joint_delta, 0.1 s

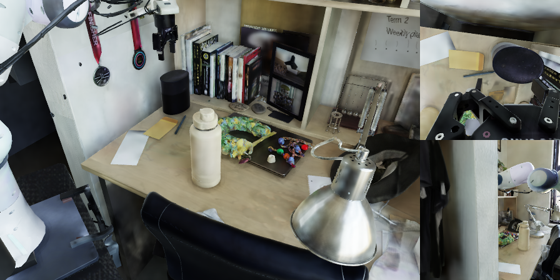R joints 26 40 5 -65 -4 105 88, 650 367 254, -1 0 -100, 85 53 -1, 84. Camera 124 -683 683, 46 67 -58, 82 -57 0

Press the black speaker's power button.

R505523497494496530504459
